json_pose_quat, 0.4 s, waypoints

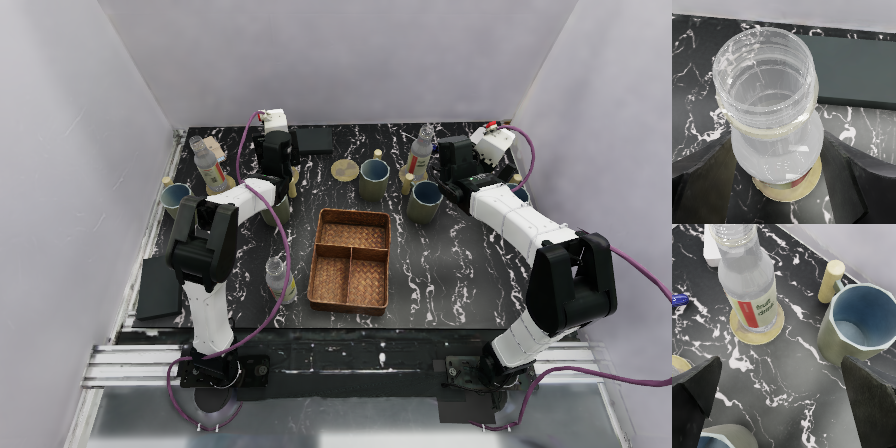R 444 -307 181, 65 -67 -35, -71 -70 1, 90. L 565 218 132, 94 19 -29, 20 -98 -2, 59. Camera -98 44 853, 50 1 -86, 1 -100 -1
{"right": {"position": [0.444, -0.307, 0.181], "rotation": [0.225, 0.759, -0.315, 0.524], "gripper": 0.090}, "left": {"position": [0.565, 0.218, 0.132], "rotation": [0.065, -0.801, -0.076, -0.591], "gripper": 0.059}}

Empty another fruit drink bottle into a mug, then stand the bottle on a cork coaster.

{"right": {"position": [0.443, -0.307, 0.181], "rotation": [0.224, 0.759, -0.313, 0.525], "gripper": 0.091}, "left": {"position": [0.563, 0.219, 0.123], "rotation": [0.063, -0.797, -0.074, -0.596], "gripper": 0.090}}
